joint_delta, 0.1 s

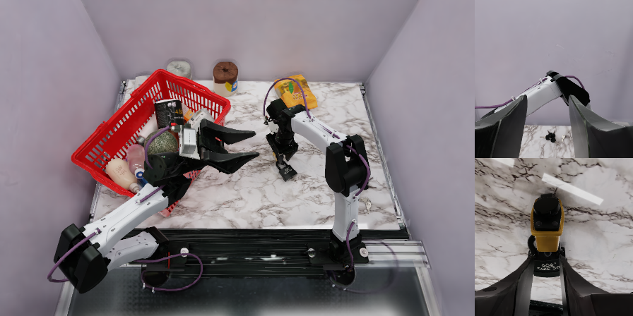R joints 25 119 95 -61 1 -1, 344 -140 51, 6 2 -100, 45 -90 1, 31. L joints -41 60 44 60 36 -25, 165 17 450, 6 -83 55, -99 -12 -6, 48. Camera -151 56 973, 47 -2 -88, 0 -100 2

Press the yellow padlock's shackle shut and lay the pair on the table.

R500494523474500500501 L500500500500500500501
